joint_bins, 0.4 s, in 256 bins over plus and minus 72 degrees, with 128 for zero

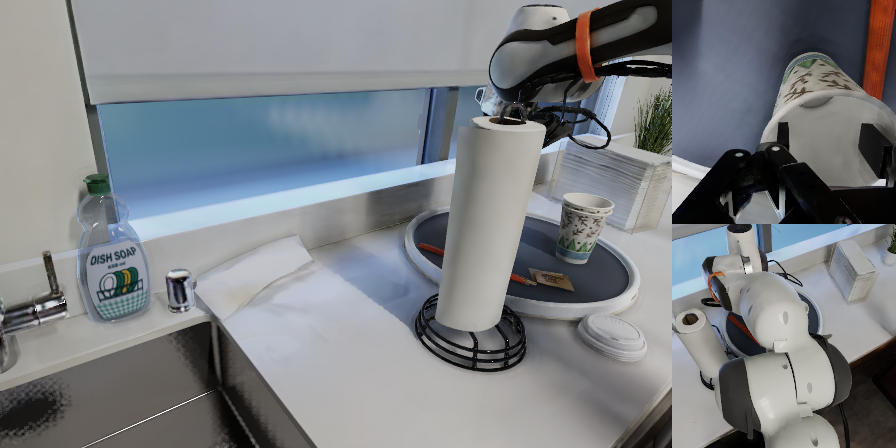R joints -13 37 15 -75 -9 121 -25, 770 -31 132, 14 3 -99, -43 90 -4, 52. Camera 140 548 416, 84 -36 -41, -38 -92 5

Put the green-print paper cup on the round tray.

128 129 128 126 128 131 128 158
